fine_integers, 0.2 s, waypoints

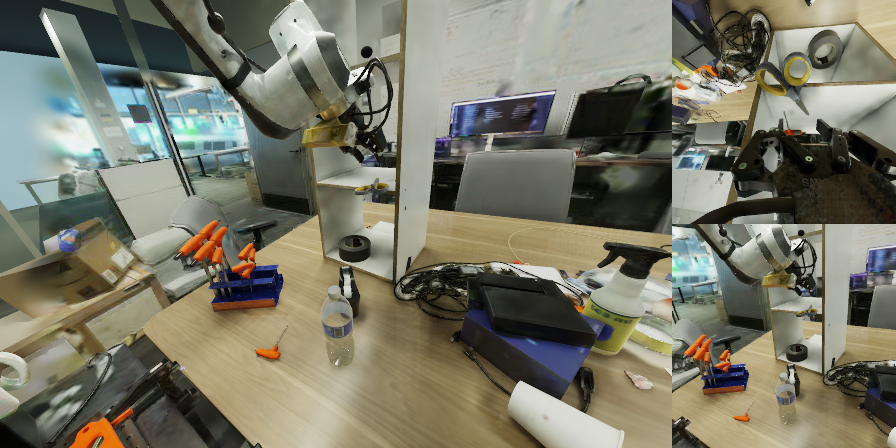R 764 -10 395, 61 -16 -77, 18 98 -5, 58. Camera 204 -281 487, 74 54 -41, 56 -83 -8
76390,-1034,39492,1987,24521,-1456,5843

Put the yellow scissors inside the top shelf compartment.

76796,-1172,39704,2011,24422,-1343,5824
